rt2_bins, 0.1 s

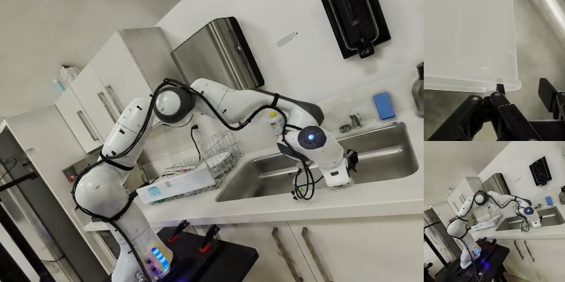R 593 -455 81, 65 14 -75, 69 -53 50, 46. Camera -199 -807 555, 63 75 -17, 63 -63 -46

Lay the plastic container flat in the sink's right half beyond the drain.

0 128 128 128 129 128 129 140
